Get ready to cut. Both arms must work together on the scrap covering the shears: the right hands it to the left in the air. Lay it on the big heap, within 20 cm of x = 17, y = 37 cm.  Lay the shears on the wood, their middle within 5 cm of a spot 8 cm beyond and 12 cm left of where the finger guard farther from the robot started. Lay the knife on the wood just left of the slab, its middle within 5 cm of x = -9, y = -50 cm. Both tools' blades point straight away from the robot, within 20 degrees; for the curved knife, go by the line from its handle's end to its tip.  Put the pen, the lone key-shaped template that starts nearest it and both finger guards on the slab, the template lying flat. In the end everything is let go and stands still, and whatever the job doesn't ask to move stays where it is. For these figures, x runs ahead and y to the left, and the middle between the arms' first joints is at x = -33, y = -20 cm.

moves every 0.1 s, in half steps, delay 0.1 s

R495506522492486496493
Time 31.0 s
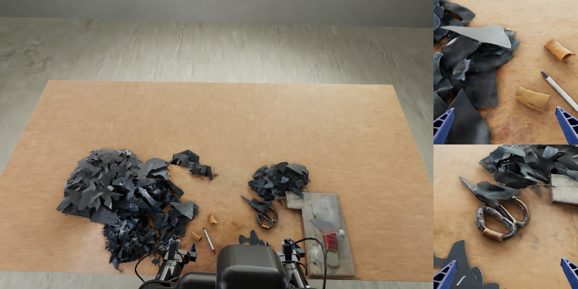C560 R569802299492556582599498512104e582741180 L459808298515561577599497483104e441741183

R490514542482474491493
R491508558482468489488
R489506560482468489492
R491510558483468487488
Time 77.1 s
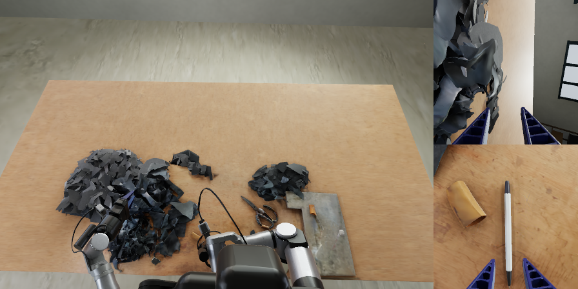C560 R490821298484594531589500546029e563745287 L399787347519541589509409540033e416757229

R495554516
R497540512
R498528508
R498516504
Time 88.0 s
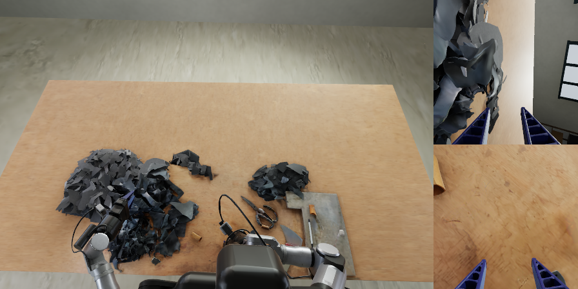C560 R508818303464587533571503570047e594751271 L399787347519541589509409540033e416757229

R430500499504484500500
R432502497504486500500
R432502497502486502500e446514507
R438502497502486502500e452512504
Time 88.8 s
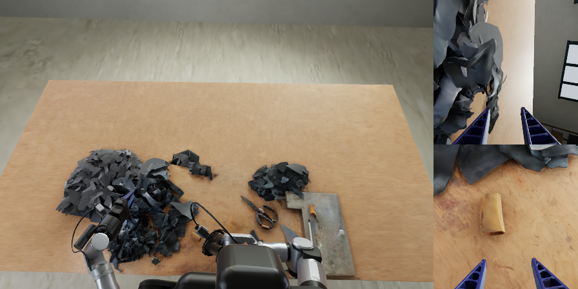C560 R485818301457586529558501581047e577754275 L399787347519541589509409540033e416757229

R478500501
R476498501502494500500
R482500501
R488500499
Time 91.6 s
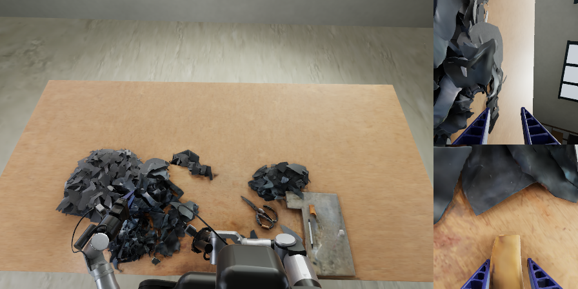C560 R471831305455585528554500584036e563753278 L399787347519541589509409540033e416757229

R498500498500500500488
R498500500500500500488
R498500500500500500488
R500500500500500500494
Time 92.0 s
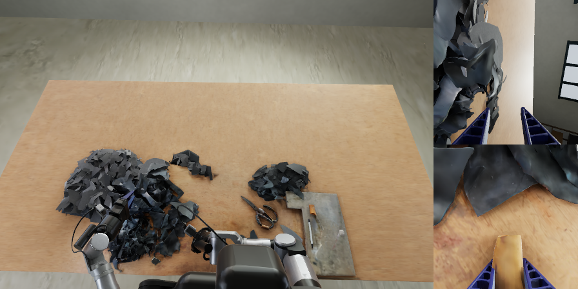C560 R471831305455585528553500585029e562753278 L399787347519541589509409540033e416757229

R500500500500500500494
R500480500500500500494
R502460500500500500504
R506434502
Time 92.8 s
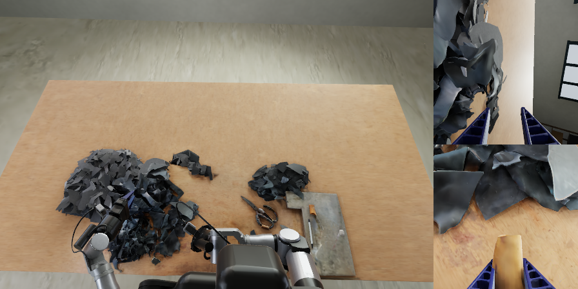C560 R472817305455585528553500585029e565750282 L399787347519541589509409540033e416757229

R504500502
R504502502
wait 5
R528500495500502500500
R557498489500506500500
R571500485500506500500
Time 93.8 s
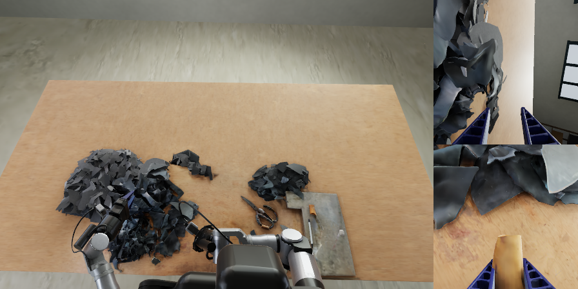C560 R476817305456585529555500584029e569750282 L399787347519541589509409540033e416757229

R565498483500506500500
R567498485500506500500
R565498483500506500500
R567500485
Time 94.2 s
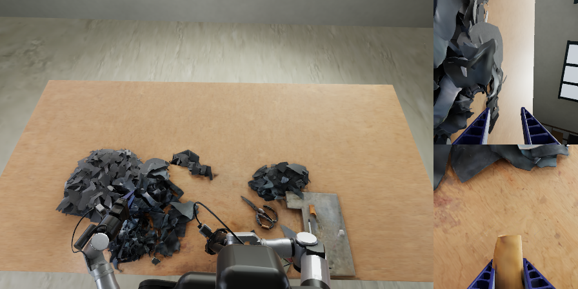C560 R491817303457585531559500581029e582750279 L399787347519541589509409540033e416757229

R565498483500506500500
R565498485500506500500e562500463
R565498483500506500500e560498459
R567498487500508500500
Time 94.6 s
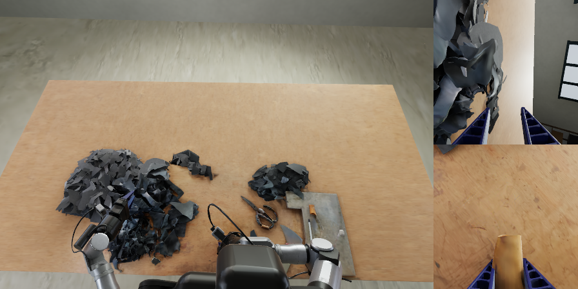C560 R505817300459585533563500578029e595749273 L399787347519541589509409540033e416757229

R565498487500506502500
R565496487500506502500
R567496487500508500500
R565496487500506500500
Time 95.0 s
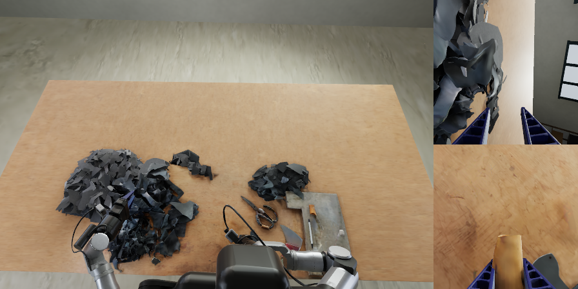C560 R519817297461585535567500574029e607745266 L399787347519541589509409540033e416757229

R567498487500506500500
R567498489500506500500e552470450
R565498487500506502500e549466448
R567498487500508502500
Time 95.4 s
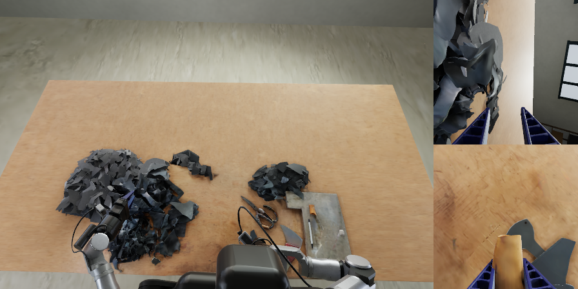C560 R533817295463585537570500571029e618738258 L399787347519541589509409540033e416757229

R569498489500508500500
R567498489502506500500
R567498489502506500500
R567498485500508500500
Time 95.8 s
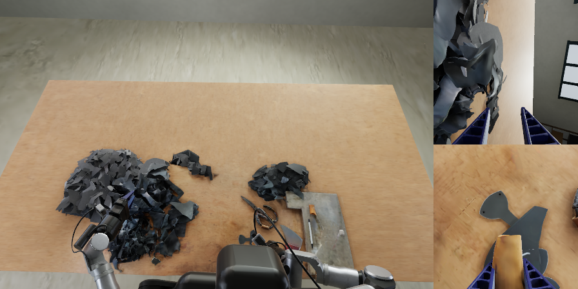C560 R547817292464585539574500568029e627728249 L399787347519541589509409540033e416757229

R567498487500508500500
R567498487500506500500
R569500489500506498500
R571500489500506498500
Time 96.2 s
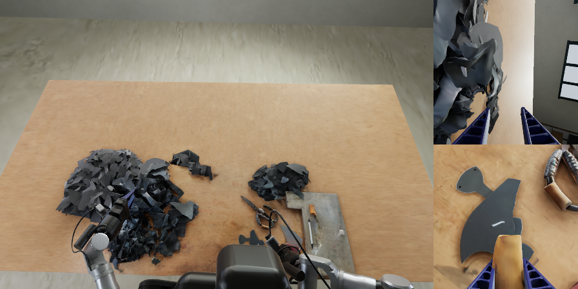C560 R561816290466585541577500564029e632716242 L399787347519541589509409540033e416757229

R569500487500506500500
R571500487500506500500
R571500487500508498500
R571500489500508498500
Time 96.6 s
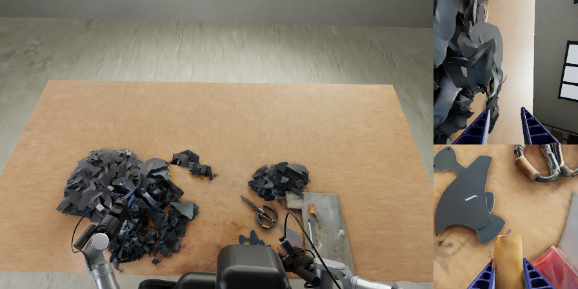C560 R577816287469585543581500559029e635704237 L399787347519541589509409540033e416757229

R569500487500506500500
R573500487500506498500
R573502487500506498500
R571502487500506498500
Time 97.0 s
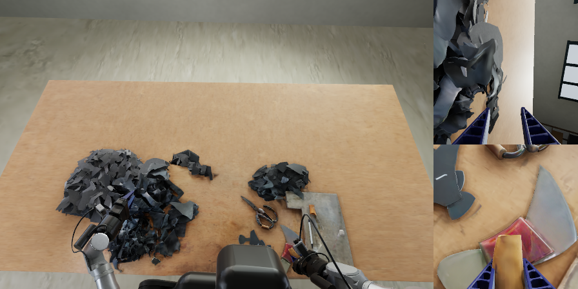C560 R590816285470584545584500555029e635696234 L399787347519541589509409540033e416757229

R571502485498506498500
R571500485498506500500
R573500487500506498500e496494452
R575502486500506498500e495504440
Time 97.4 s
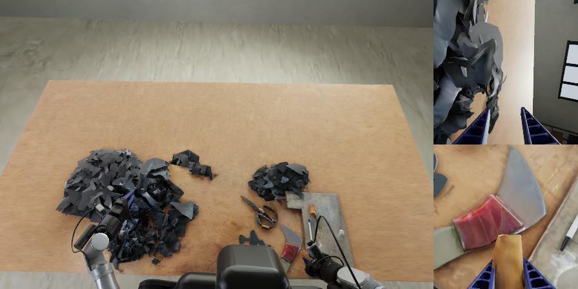C560 R602815283472585545586501552029e634692230 L399787347519541589509409540033e416757229

R573500487500510500500
R548500494500506498500
R534514496500504498500
R530524495
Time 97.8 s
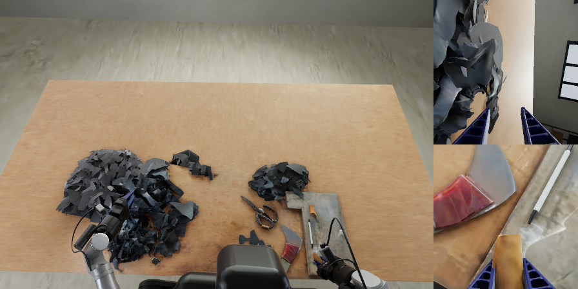C560 R615816281475585546588500548029e634694222 L399787347519541589509409540033e416757229

R532526494502502500500
R518526499
R506526498
R498522500
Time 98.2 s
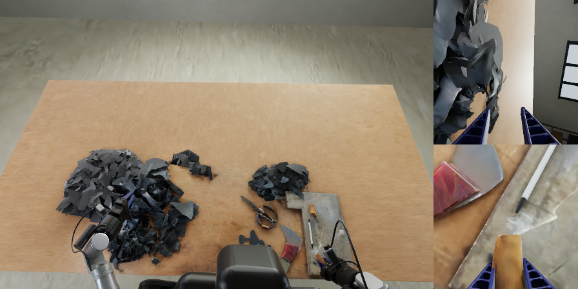C560 R619821280475585547588500547029e633699219 L399787347519541589509409540033e416757229

R498518500
R500514500
R500514500
R498514498
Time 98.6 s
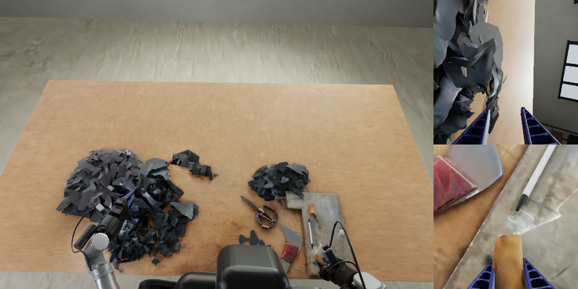C560 R619824280475585547588500547029e633702219 L399787347519541589509409540033e416757229

R498512500
R498512500
R498506500500500500519
R498502498500500500519
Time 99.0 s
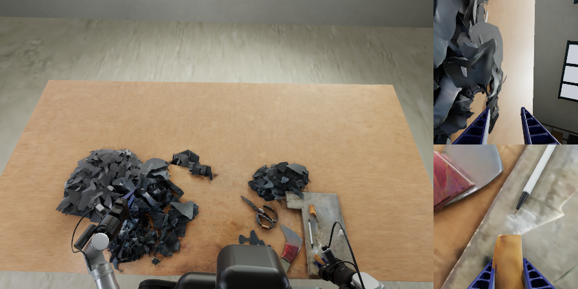C560 R619827280475585547588500547031e633704219 L399787347519541589509409540033e416757229

R498500500500500500513
R500500500
hold
hold
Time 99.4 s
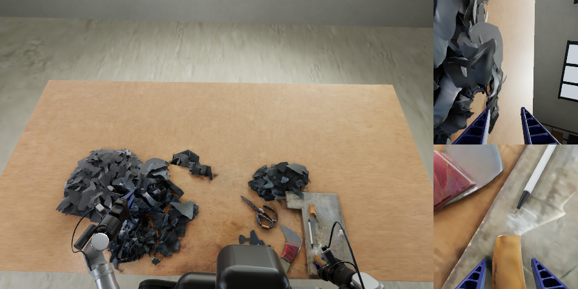C560 R619827280475585547589500547046e633703220 L399787347519541589509409540033e416757229

R494464502
R490428502
R465440510496488496500
R445472513494478492500
R437492515494478494500
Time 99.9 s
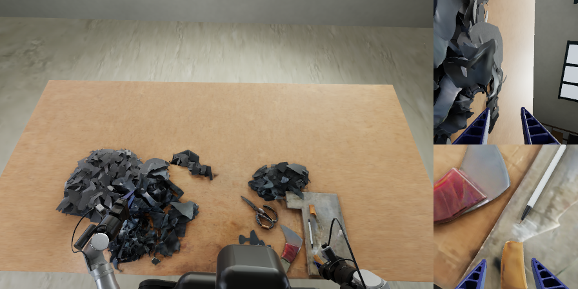C560 R615817281475586545586498551046e634693224 L399787347519541589509409540033e416757229

R458498506496486496500
R465498510498488496500
R470500509496488496500
R461498512496486494495
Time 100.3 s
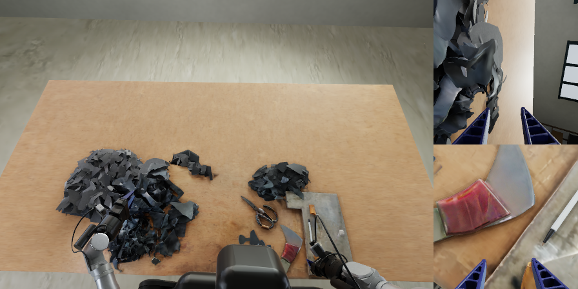C560 R605816283474588539579497561047e634690236 L399787347519541589509409540033e416757229

R467498510496488494495
R453500512496484496500
R441502515494478494500
R427500519494476494500
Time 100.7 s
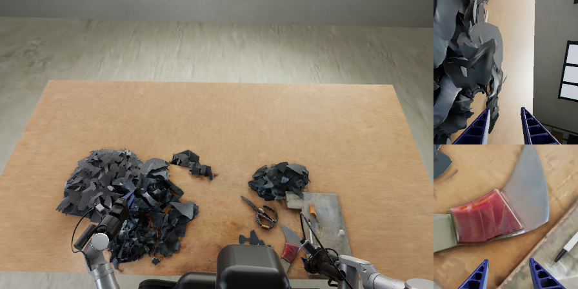C560 R597817286474591532571495571042e634692241 L399787347519541589509409540033e416757229

R429498521496476492500
R429500519494476492500
R429500519494476494494
R429498521496476494494
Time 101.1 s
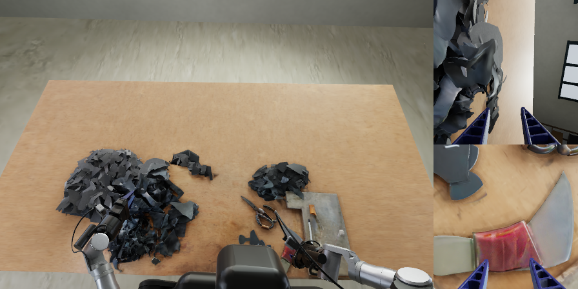C560 R583817289475594524557494582040e633699249 L399787347519541589509409540033e416757229

R433498521494476492495
R431498523494476492500
R431498525496476492500e476554551
R433500523496476492500e469556553
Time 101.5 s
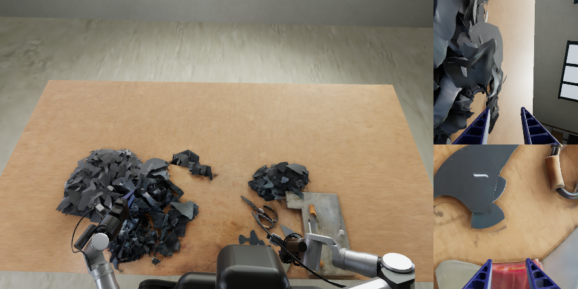C560 R571817293478596517544494590036e630707258 L399787347519541589509409540033e416757229

R433500521494478492500
R433500523494476492500
R433498525496476492500
R437500521496476492500
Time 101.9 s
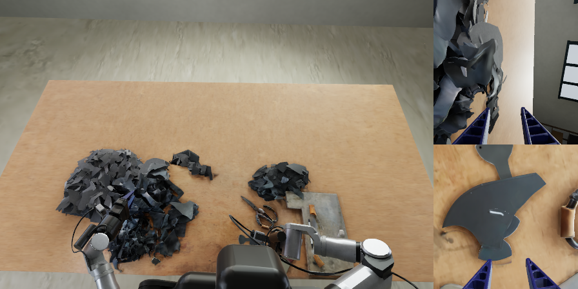C560 R558817297481598509528496596035e622717271 L399787347519541589509409540033e416757229

R441500517494478492500
R451500516496482492500
R461500514498486494500
R480502507498492498500
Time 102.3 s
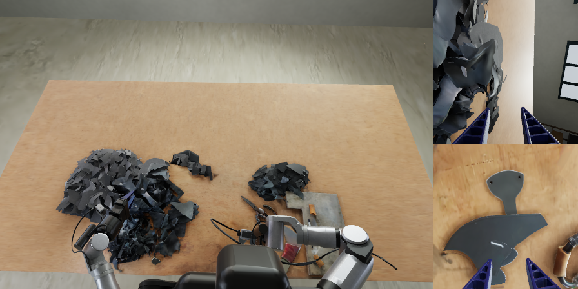C560 R546817300486599504513498599035e611722281 L399787347519541589509409540033e416757229

R484502505498494498500
R480502505498492496500
R478500505498492496500
R486500505498494498500e482512507
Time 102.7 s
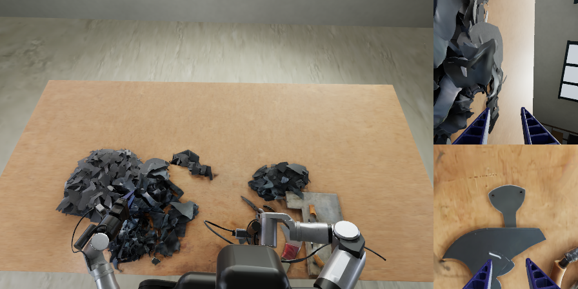C560 R542817301488599502508499600035e606723285 L399787347519541589509409540034e416757229

R488500503498494498500e488512503
R488500501
R488500501498496500500
R488500503498496498500
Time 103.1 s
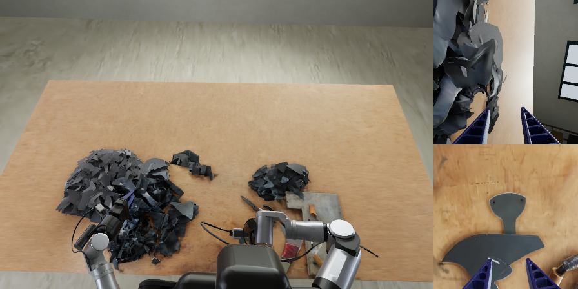C560 R540817302489599501504500600035e603725286 L399787347519541589509409540034e416757229

R488500505
R492500504
hold
hold
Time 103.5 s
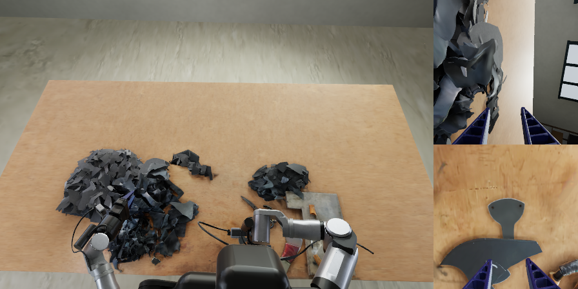C560 R538817302490599500503500600035e601726288 L399787347519541589509409540034e416757229

hold
R496526500500498500500
R492554500
R496564496
R496556496
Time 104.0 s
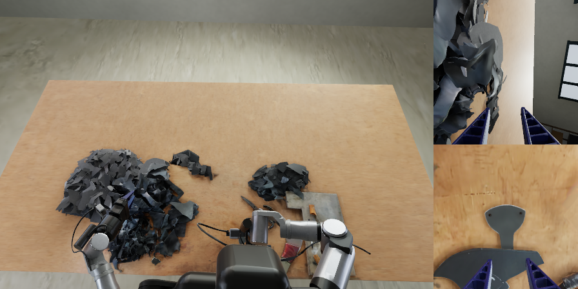C560 R537824303490599500502500600035e599729287 L399787347519541589509409540034e416757229

R498540498
R498530498
R500518500
R500512498
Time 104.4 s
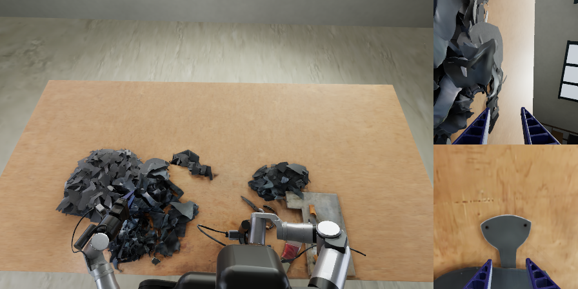C560 R537831303490599500502500600035e597733286 L399787347519541589509409540034e416757229

R500506498500498500492
R500504498500498500492
R498502498500500500484
R498502500500500500484
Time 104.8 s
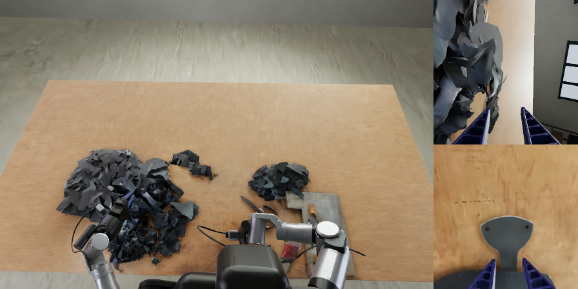C560 R537832303490599500502500600026e597733286 L399787347519541589509409540034e416757229

R500502500500500500486
R502500500500500500488
R502500498500500500493
R500500498500500500493
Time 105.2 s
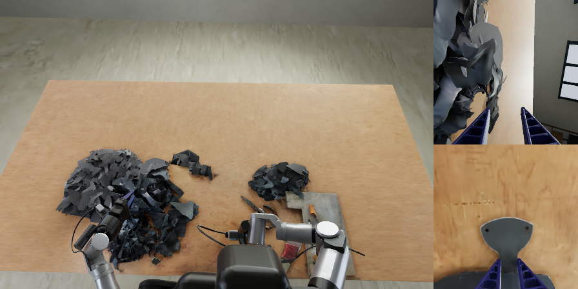C560 R536832303490599500502500600018e596734286 L399787347519541589509409540034e416757229

R496500500500500500493
R490498500
R482496499
R474496501
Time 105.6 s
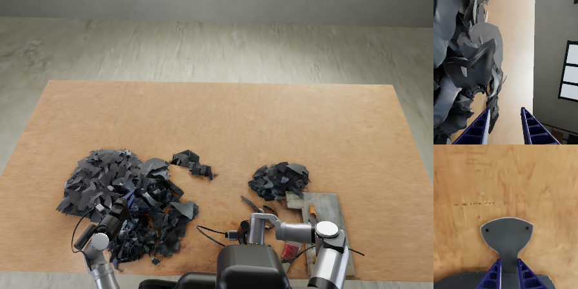C560 R535832302490599500502500600018e595734287 L399787347519541589509409540034e416757229

R478486503
R480474503
R486448501
R490428502e512480507
